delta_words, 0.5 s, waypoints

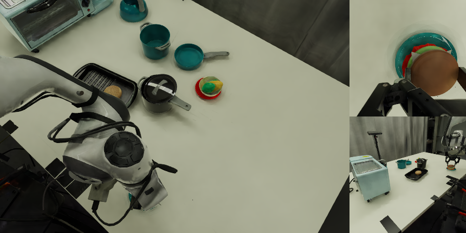R -95 801 167, 0 100 0, 15 0 99, 67. Camera 845, -1 89 45, 100 1 0

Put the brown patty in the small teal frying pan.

R right 5 up 30 away 15 tipaway 0 close 41
